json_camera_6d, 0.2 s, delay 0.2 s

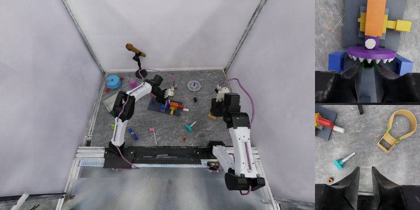R 334 26 813, -2 -27 96, 100 -8 0, 23. L 58 -25 1056, 67 45 60, -17 87 -46, 20. Camera 971, -5 -50 -87
{"right": {"position": [0.334, 0.026, 0.813], "rotation": [-0.082, -0.958, -0.273, 0.996, -0.084, -0.002], "gripper": 0.023}, "left": {"position": [0.058, -0.025, 1.056], "rotation": [0.726, -0.206, -0.656, -0.173, 0.868, -0.465], "gripper": 0.020}}

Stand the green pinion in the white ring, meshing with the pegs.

{"right": {"position": [0.334, 0.026, 0.813], "rotation": [-0.081, -0.958, -0.275, 0.996, -0.084, 0.000], "gripper": 0.023}, "left": {"position": [0.052, -0.035, 1.042], "rotation": [0.712, -0.221, -0.667, -0.164, 0.871, -0.464], "gripper": 0.000}}
